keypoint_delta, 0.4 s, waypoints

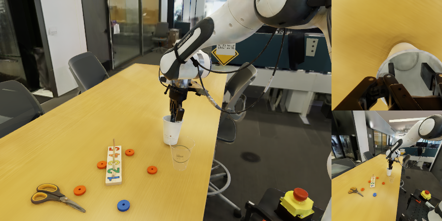R 50 464 862, -7 100 -5, 22 -3 -97, 43. Camera 555, 1 43 90, 100 -3 0

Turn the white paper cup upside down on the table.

R596515513413474490415478482
